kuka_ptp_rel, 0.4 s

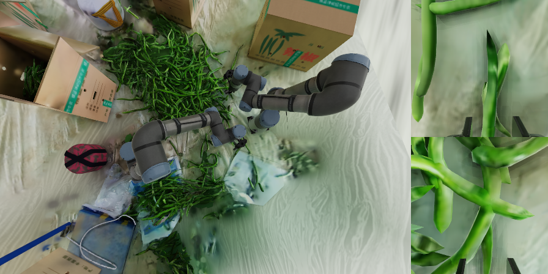R joints -36 -77 -147 -46 90 38, 275 -302 52, 0 0 -100, 28 -96 0, 40. L joints -173 -122 -91 -57 90 74, -47 -213 49, 0 0 -100, -40 92 0, 40. Camera -101 -13 1154, 8 -2 -100, -23 -97 0

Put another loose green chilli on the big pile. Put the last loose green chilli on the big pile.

R: PTP_REL {A1 -0.25, A2 -0.84, A3 -0.07, A4 0.87, A5 0.00, A6 -0.36}
R: GRIP(39.7)
L: PTP_REL {A1 0.03, A2 -0.16, A3 -0.24, A4 0.39, A5 0.00, A6 0.03}
